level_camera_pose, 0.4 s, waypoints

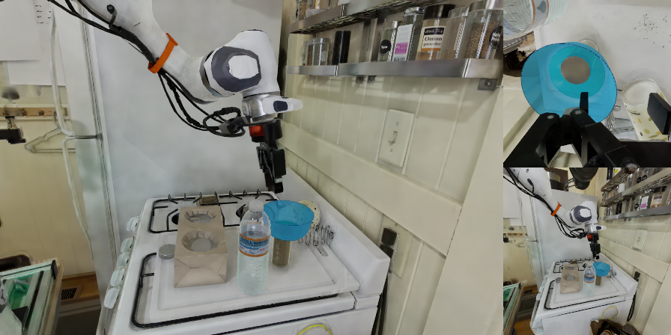R 68 260 612, 20 97 -15, -23 19 95, 60. Camera 501, 2 33 94, 100 -5 0
R517565403520597485477519595060

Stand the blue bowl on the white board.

R519567404522596484477521595060
